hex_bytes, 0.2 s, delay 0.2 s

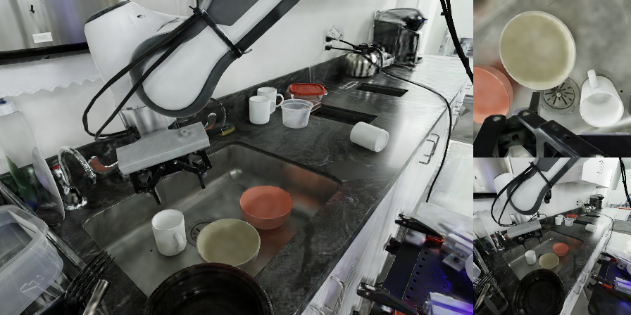R -121 350 470, 16 98 10, -94 18 -29, 85. Camera 571, -1 49 87, 100 3 0

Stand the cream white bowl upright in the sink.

8057F78057FF80980C008
